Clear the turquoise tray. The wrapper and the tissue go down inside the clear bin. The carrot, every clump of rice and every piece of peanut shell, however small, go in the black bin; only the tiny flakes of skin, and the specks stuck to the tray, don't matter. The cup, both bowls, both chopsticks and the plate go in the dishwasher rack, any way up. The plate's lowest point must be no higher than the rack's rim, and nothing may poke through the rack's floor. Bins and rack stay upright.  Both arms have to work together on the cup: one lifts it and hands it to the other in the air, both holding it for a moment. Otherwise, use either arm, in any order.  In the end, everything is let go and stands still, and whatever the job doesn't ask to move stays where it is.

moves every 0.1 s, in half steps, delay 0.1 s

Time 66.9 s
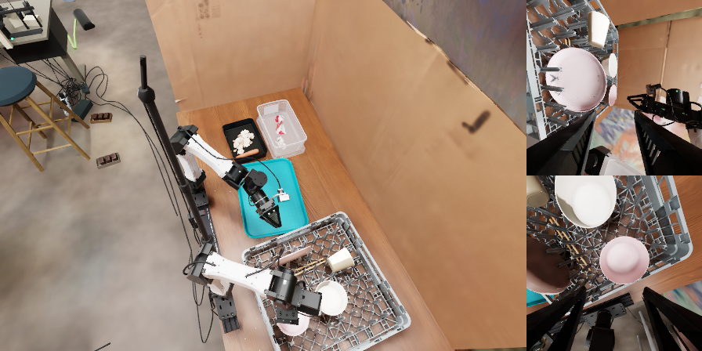C559 R520761286516599499489501401071 L511755353556533424514406469052

hold
hold
hold
hold
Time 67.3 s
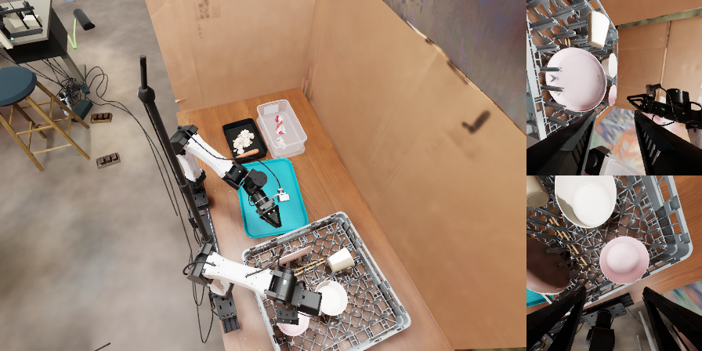C559 R520761286516599499489501401071 L511754353556533424514406469052

hold
hold
hold
hold
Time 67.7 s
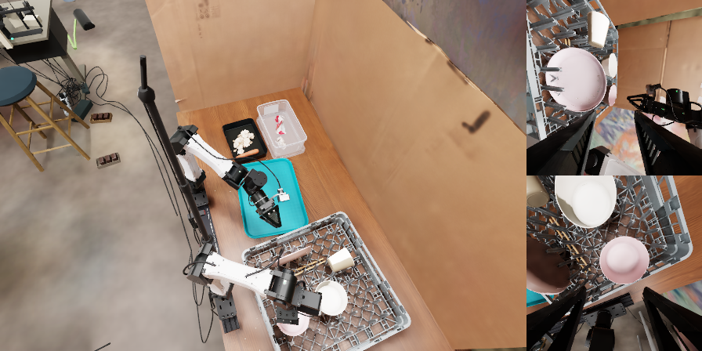C559 R520761286516599499489501401071 L511754353556533424514406469052

done
